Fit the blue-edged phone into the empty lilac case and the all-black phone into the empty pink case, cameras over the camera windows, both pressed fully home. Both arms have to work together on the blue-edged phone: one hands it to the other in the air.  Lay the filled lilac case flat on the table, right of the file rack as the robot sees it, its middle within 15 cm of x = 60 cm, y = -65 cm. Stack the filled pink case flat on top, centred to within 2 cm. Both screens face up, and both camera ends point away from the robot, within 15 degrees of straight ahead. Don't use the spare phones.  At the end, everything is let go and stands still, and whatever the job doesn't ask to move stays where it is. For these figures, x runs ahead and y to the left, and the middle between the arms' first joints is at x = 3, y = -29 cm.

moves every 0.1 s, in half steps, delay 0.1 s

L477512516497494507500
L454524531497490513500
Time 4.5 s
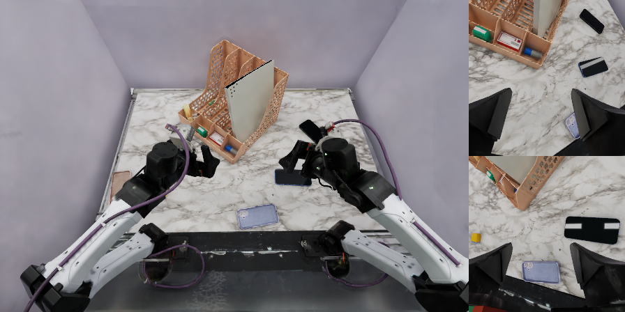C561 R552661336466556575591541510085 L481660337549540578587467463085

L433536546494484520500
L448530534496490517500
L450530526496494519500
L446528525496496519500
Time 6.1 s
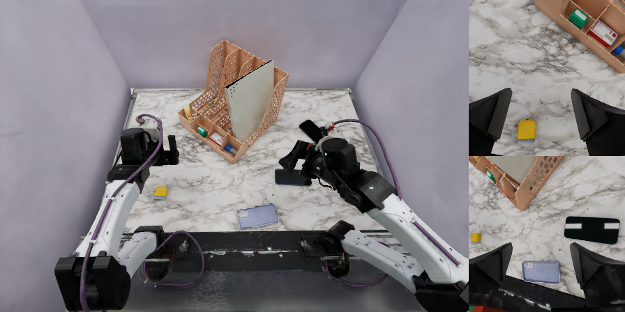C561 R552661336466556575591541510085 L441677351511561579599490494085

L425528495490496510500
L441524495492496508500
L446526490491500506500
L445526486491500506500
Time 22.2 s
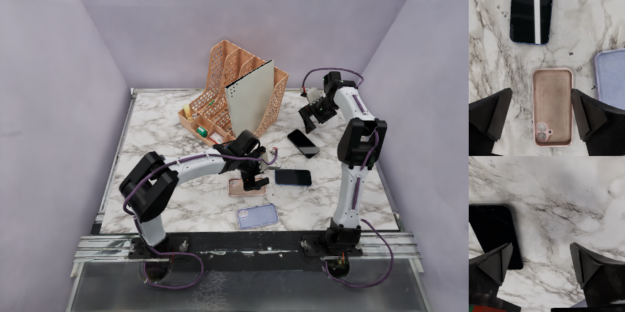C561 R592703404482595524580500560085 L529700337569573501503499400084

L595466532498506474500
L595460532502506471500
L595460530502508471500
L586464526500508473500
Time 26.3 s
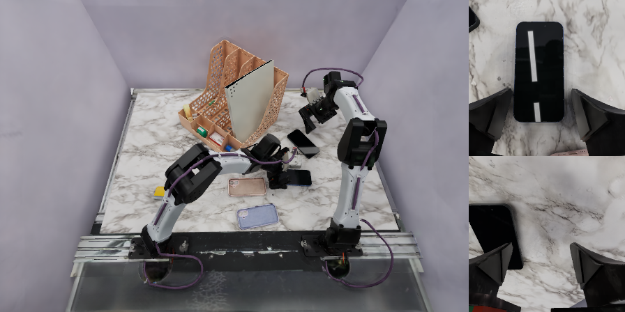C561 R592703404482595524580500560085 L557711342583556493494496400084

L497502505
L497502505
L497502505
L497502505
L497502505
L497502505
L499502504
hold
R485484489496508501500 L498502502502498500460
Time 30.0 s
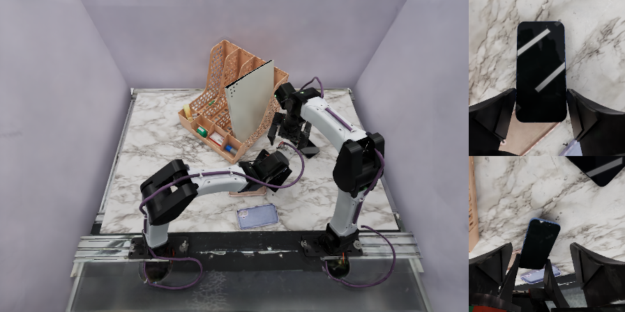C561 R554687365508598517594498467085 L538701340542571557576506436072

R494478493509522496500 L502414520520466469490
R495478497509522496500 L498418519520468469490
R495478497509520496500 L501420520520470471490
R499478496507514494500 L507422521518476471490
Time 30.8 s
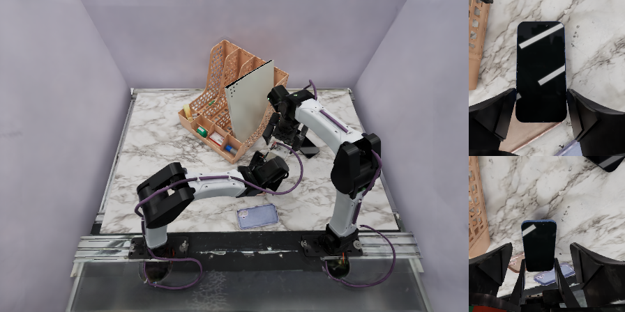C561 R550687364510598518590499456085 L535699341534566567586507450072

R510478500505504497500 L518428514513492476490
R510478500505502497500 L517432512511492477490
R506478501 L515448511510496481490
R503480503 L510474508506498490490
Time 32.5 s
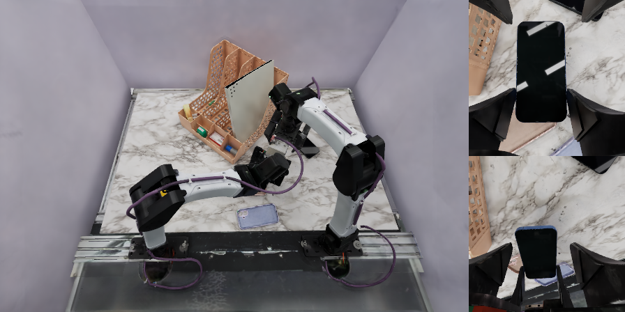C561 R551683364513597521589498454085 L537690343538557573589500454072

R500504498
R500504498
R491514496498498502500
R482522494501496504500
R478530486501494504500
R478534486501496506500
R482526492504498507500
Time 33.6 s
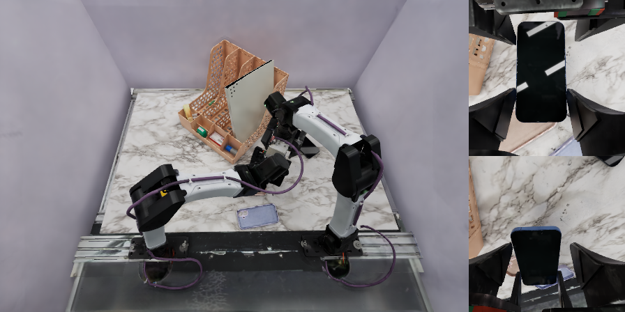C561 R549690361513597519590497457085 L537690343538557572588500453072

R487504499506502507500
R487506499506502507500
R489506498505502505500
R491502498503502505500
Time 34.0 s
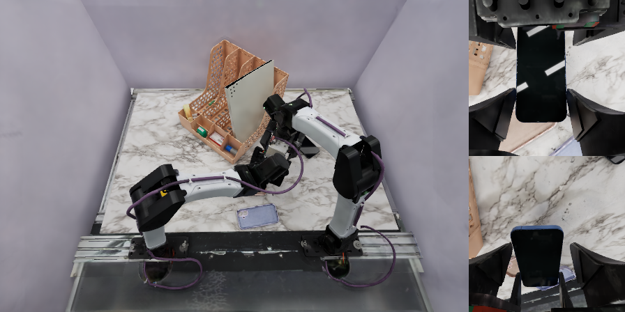C561 R548691360512597520590498457085 L537690343538557572588500453072

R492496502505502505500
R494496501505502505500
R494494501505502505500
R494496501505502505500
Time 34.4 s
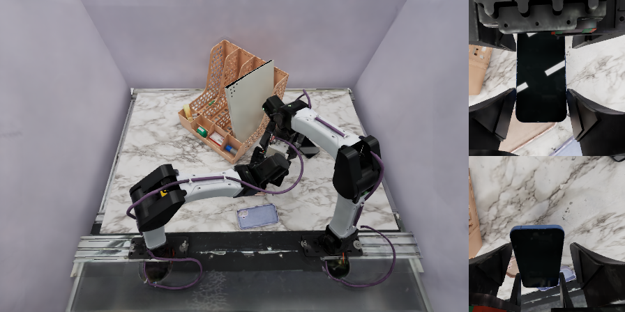C561 R548692360512597520590498457085 L537690343538558572588500453072

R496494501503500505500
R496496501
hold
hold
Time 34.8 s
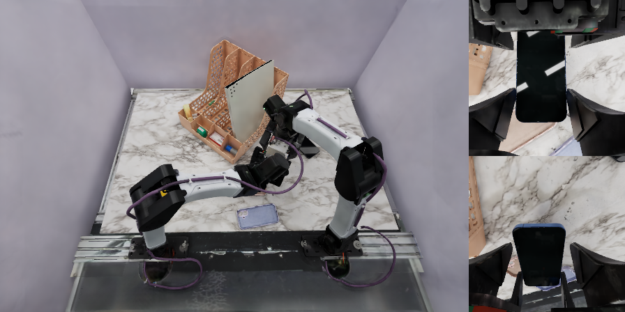C561 R547691360510597522590501457085 L537690343538558572588500453072

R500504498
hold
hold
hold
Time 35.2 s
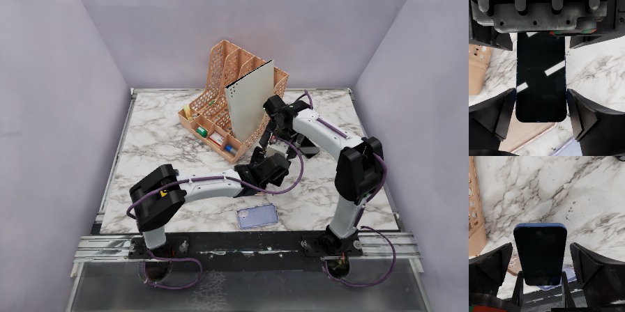C561 R547691360509597522590501457085 L537690343538558572588500453072

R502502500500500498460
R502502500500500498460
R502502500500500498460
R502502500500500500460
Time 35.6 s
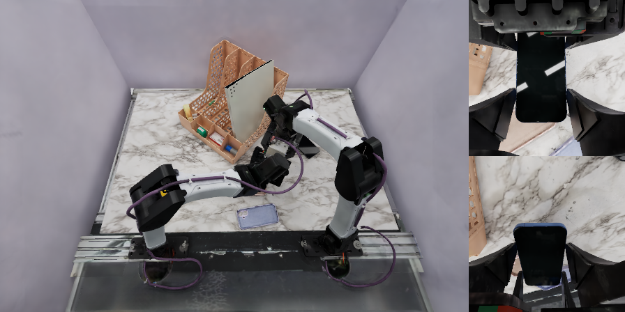C561 R547691360509597522590501457072 L537690343538558572588500453072

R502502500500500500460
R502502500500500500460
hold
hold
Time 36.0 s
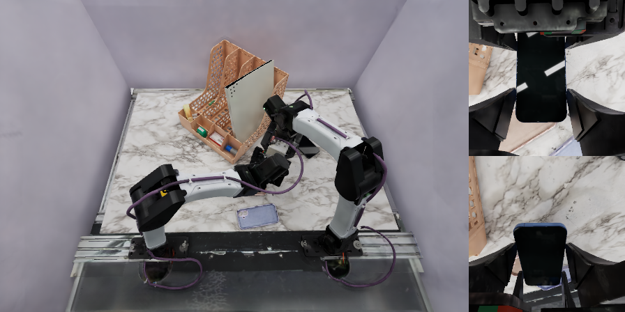C561 R547692360509597522590502457072 L537690343538558572588501453072

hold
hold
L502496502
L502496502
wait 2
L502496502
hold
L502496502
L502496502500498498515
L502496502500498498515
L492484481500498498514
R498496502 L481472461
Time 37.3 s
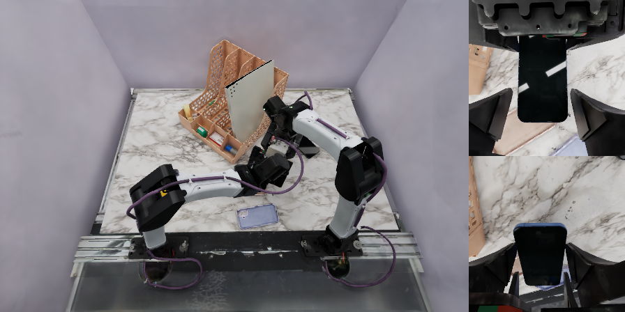C561 R547692360510597521590501457072 L537690343538557573589501453084

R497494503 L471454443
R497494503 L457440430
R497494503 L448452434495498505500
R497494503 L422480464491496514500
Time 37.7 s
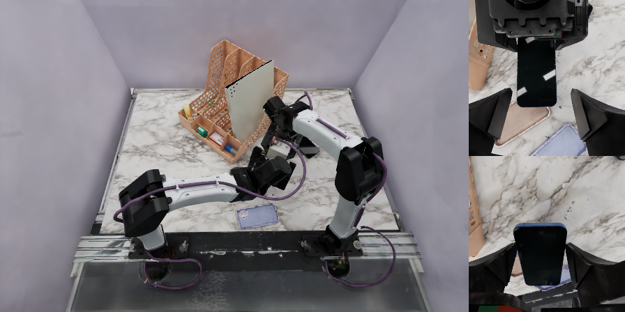C561 R547692359510597521590500457072 L538679337542553574588497452084

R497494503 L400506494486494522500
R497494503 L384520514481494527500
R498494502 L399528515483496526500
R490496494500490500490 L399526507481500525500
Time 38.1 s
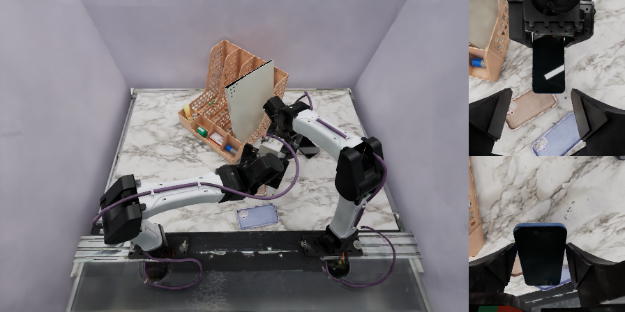C561 R547692360510597522590500457072 L528672337539554575589498455084

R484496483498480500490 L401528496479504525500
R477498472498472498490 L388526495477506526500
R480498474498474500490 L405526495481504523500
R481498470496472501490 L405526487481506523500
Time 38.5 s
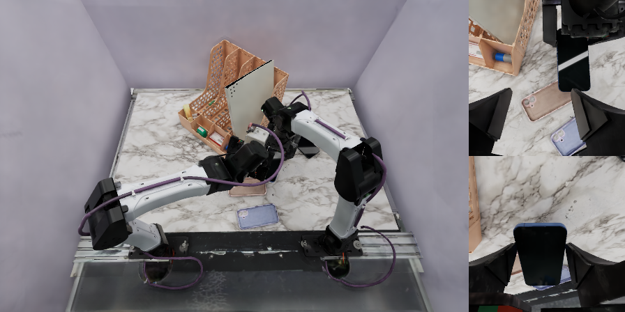C561 R546692359509597522593500462072 L518670340535558573590500457084

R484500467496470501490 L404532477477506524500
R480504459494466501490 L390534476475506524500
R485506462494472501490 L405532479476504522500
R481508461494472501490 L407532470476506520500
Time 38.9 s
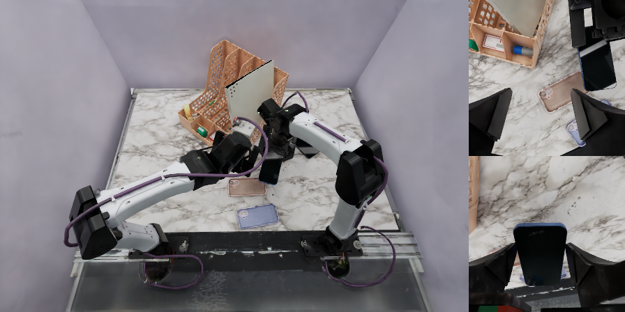C561 R543691355507597523597499477072 L504667342531563572591503459084

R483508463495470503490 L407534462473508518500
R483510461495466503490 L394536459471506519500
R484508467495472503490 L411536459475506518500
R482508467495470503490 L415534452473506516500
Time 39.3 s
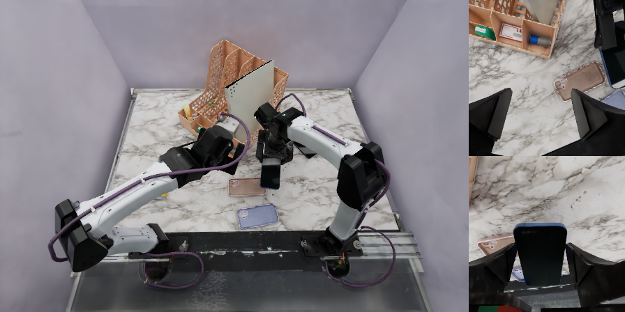C561 R541691351504598522599498490072 L492665341528567569591504460084

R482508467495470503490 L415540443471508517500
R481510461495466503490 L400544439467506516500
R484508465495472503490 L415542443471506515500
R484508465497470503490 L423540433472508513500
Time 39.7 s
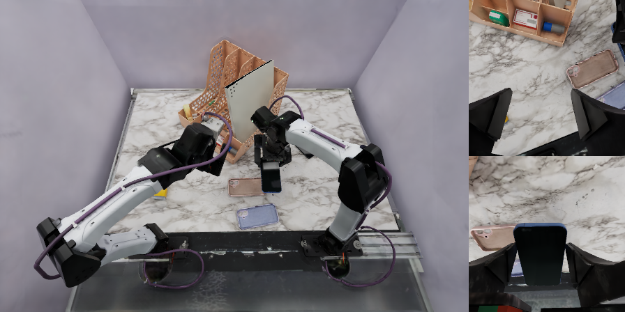C561 R538691348501598521600498504072 L480663338525570566592504460084

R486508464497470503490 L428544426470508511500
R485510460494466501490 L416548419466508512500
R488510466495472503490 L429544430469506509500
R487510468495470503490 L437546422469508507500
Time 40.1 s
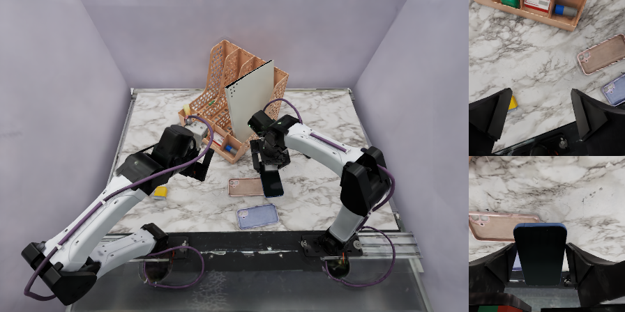C561 R536691344499598520598498518072 L469662332524573564592504461084

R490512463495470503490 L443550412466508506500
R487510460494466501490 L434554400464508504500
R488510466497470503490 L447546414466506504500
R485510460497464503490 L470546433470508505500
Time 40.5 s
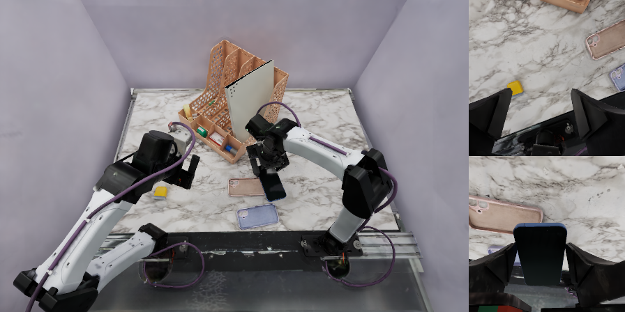C561 R534691340496598519595498531072 L459662324523576561593502462084

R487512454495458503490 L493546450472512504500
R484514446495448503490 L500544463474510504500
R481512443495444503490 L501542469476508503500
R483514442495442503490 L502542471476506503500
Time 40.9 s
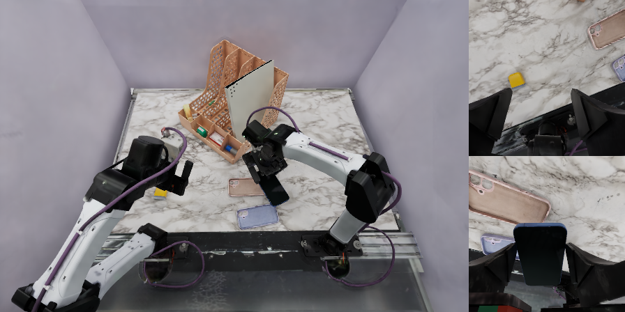C561 R532691335493598517587498549072 L457663320523577559592502461084

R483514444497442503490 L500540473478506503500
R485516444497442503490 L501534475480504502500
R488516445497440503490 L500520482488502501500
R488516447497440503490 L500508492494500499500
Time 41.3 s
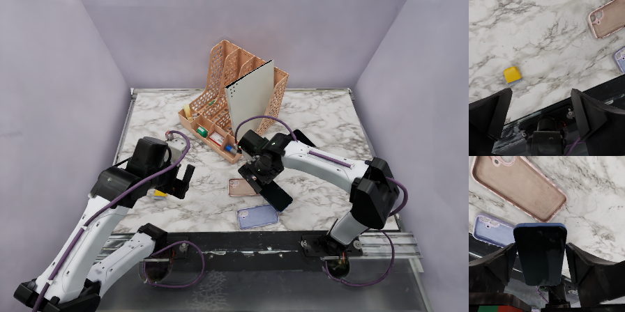C561 R530692328489598514571498571072 L457667317523583551591500458084

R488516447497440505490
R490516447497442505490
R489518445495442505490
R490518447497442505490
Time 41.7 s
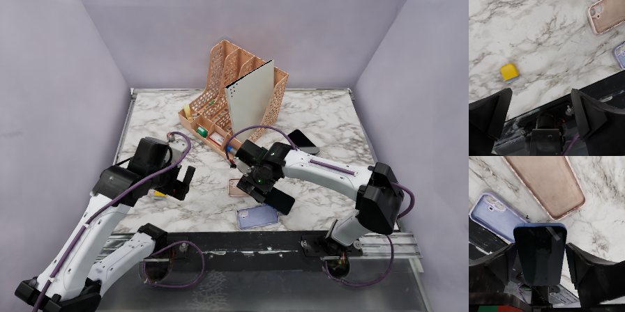C561 R528692321485598511548498587072 L457668316524584549591499458084

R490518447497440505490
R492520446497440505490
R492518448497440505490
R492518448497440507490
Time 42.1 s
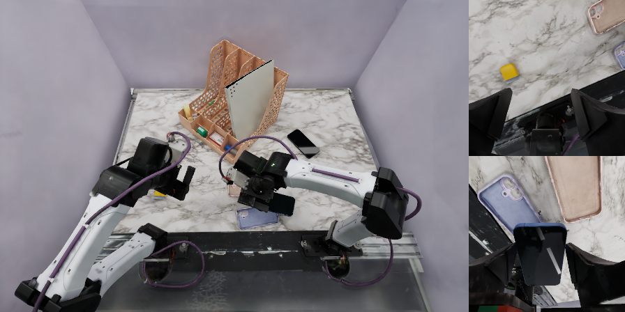C561 R526693314481598506522498597072 L457668316524584549591499458084

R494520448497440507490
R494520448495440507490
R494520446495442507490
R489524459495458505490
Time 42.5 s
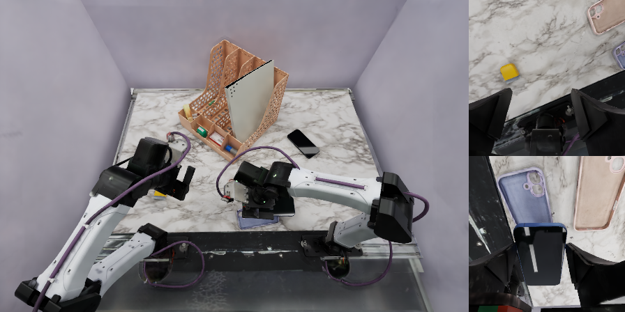C561 R525694307478598501495497600072 L457668316524584549591499458084

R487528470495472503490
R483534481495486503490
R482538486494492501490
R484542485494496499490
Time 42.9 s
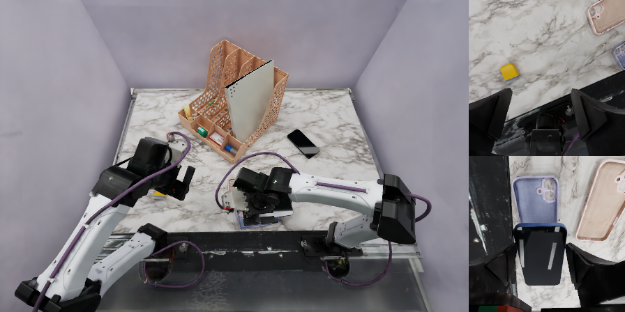C561 R523695304476597499481496598072 L457668316524584549591499458084

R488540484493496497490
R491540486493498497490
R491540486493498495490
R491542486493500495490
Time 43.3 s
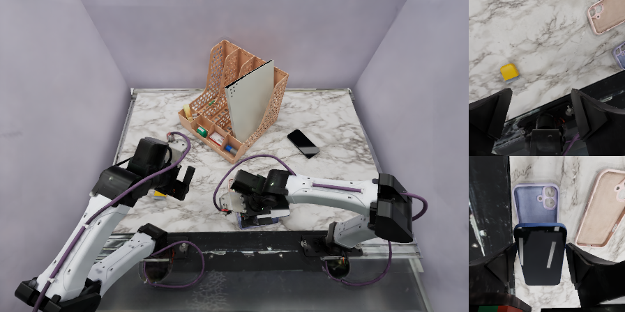C561 R521696304475597499480495598072 L457668316524584549591499458084

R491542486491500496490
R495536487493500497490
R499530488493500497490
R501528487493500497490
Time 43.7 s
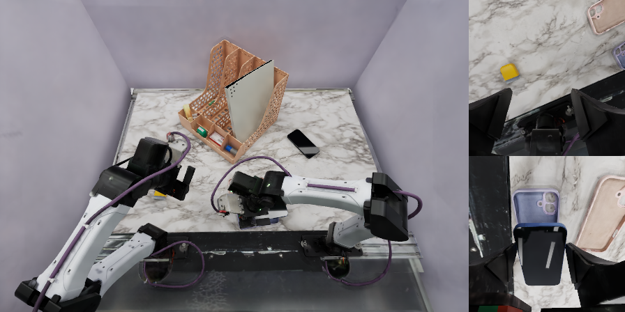C561 R520698303475597499479496598072 L457668316524584549591499458084

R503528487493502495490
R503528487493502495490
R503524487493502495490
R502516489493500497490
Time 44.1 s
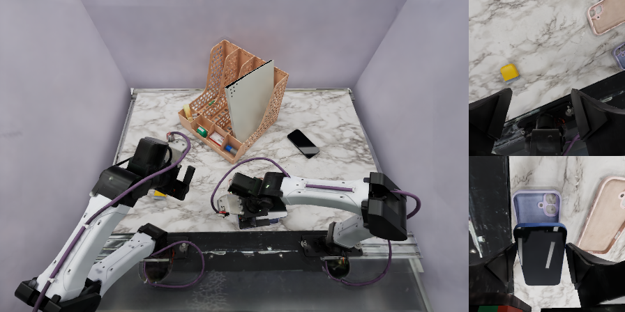C561 R520700303476597498479497598072 L457668317524584549591499458084

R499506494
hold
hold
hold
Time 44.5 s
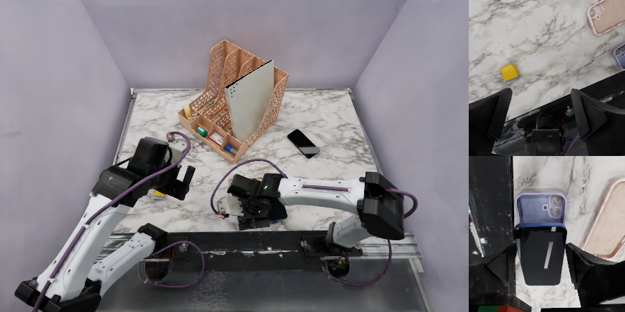C561 R520702302476597496479499598072 L457668317524584549591499458085

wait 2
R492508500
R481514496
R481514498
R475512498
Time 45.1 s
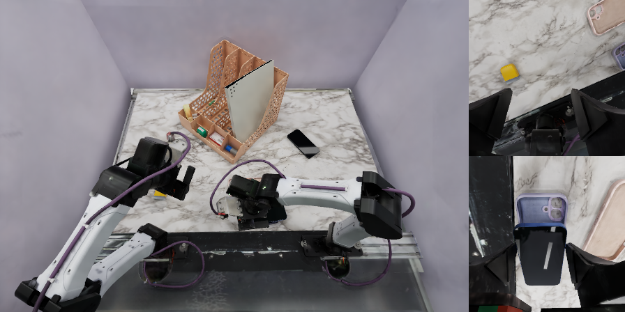C561 R519704301478597495479500598072 L457668317524584549591499458085

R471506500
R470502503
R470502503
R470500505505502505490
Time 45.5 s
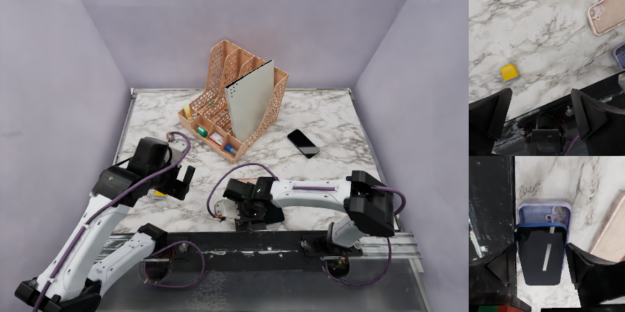C561 R518707300479598494479501598072 L457668317524584549591499458085

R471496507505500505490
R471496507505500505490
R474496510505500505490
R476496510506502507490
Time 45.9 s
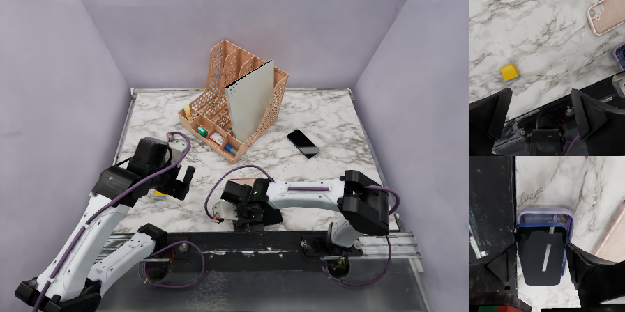C561 R516709299480598494479502598072 L457668317524584549591499458085

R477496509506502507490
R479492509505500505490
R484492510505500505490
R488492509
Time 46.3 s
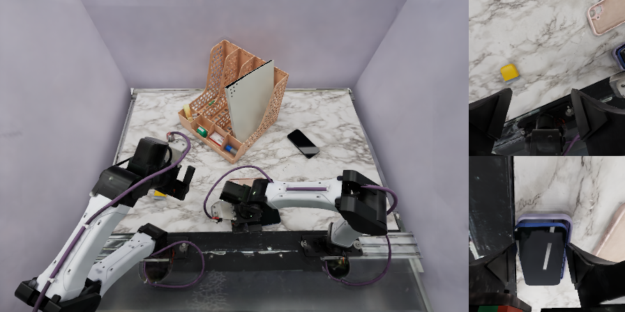C561 R515710300478597494479501598072 L457668317524584549591499458085

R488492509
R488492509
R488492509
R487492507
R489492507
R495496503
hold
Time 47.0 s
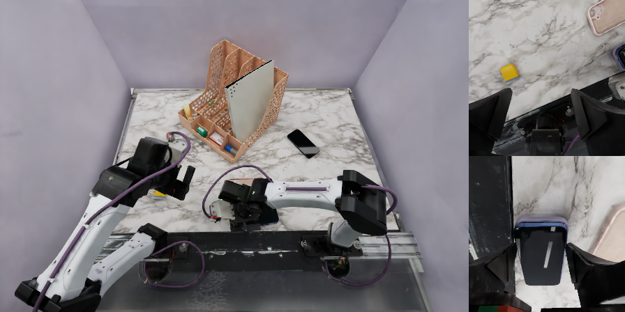C561 R513709300476597496479499598072 L457668317524584549591499458085

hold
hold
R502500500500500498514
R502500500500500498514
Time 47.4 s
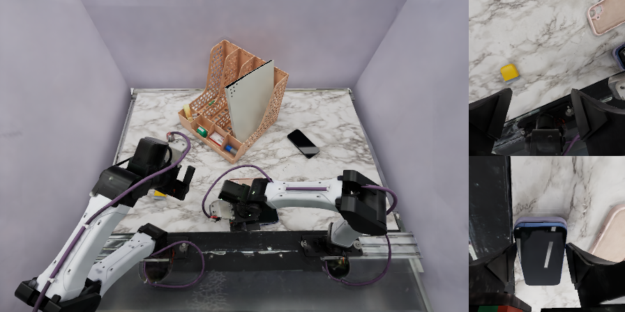C561 R513708301476597496479499598072 L457668317524584549591499458085

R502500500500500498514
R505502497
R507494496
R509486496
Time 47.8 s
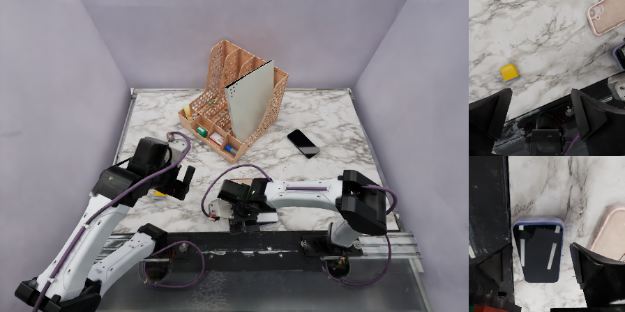C561 R512708301475597497479498598085 L457668317524584549591499458085

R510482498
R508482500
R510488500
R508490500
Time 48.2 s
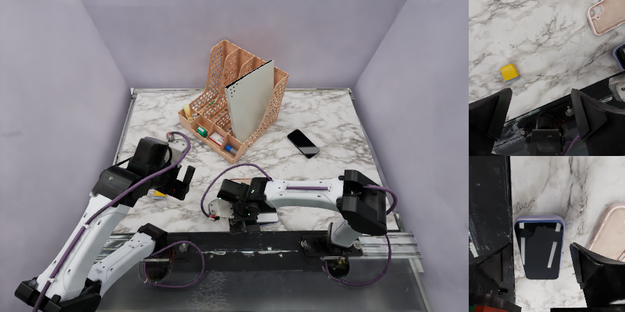C561 R513707301477597497479499598085 L457668317524584549591499458085

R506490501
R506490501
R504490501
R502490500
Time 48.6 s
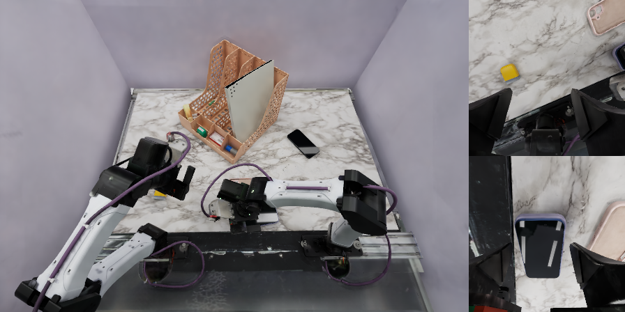C561 R513707301478597496479499598085 L457668317524584549591499458085

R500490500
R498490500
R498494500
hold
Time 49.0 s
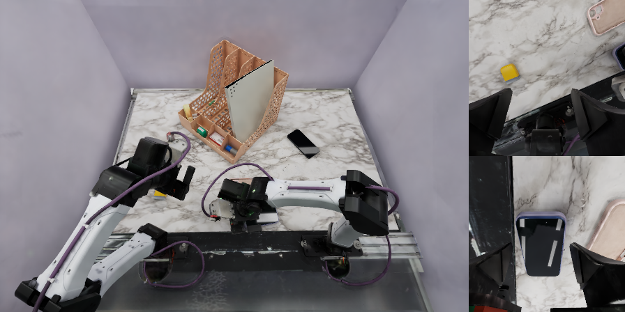C561 R514706301478597496479499598085 L457668317524584549591499458085

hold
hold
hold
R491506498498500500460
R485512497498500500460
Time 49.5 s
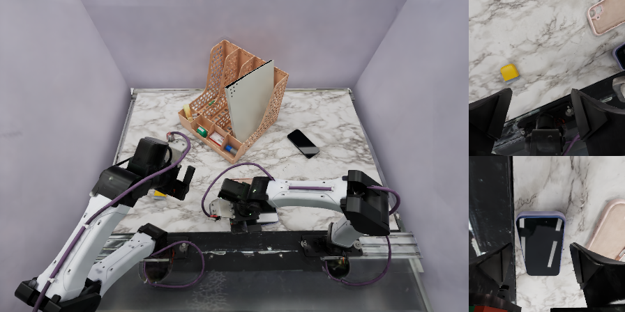C561 R513705301477597496479499598080 L457668317524584549591499458085

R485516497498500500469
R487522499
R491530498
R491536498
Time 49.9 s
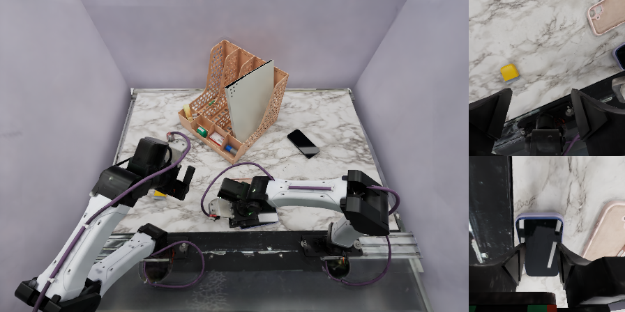C561 R513705301476597497479498598044 L457668317524584549591499458085

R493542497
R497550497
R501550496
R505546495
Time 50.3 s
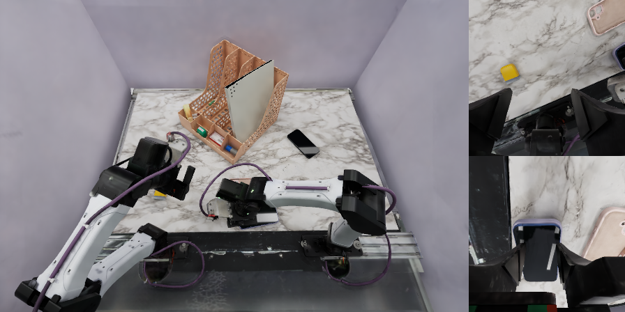C561 R511707302475597497479498598044 L457668317524584549591499458085

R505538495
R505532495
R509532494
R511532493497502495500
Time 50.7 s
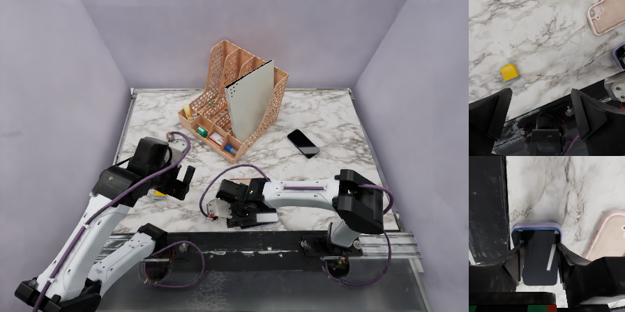C561 R510708302474597497479497598044 L457668317524584549591499458085

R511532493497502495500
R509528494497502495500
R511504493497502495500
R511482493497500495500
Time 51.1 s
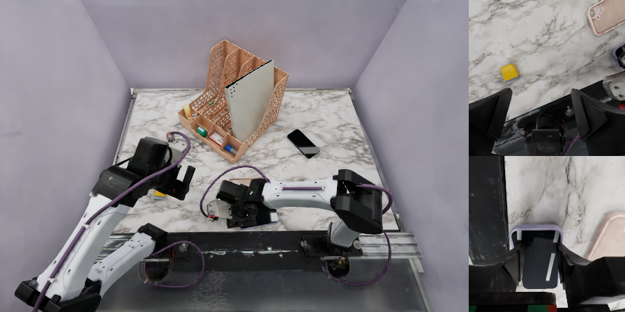C561 R510710302474597497479497598044 L457668317524584549591499458085

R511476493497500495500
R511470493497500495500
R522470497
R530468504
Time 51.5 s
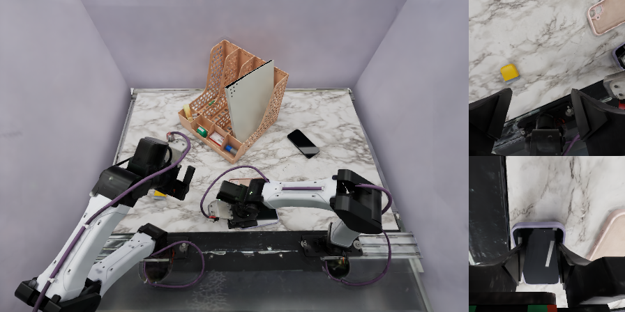C561 R512710301477597496479499598044 L457668317524584549591499458085

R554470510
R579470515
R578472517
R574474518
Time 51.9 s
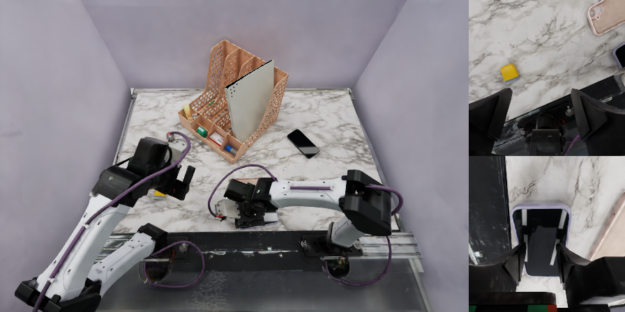C561 R520710302479598495481501598044 L457668317524584549591499458085

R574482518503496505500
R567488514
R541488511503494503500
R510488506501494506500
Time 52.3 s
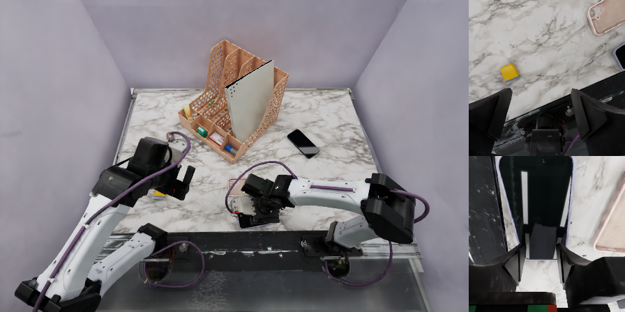C561 R532709304479598496482500598044 L457668317524584549591499458085

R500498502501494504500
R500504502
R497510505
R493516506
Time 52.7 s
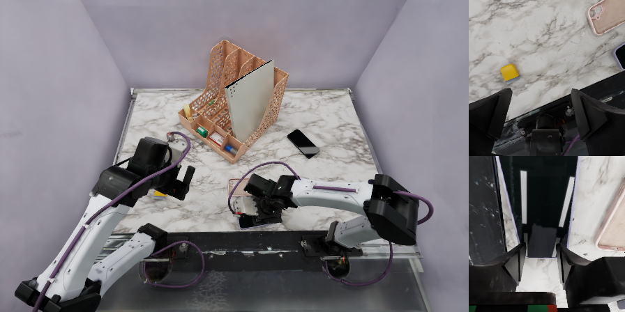C561 R533710304479598495481500598044 L457668317524584549591499458085

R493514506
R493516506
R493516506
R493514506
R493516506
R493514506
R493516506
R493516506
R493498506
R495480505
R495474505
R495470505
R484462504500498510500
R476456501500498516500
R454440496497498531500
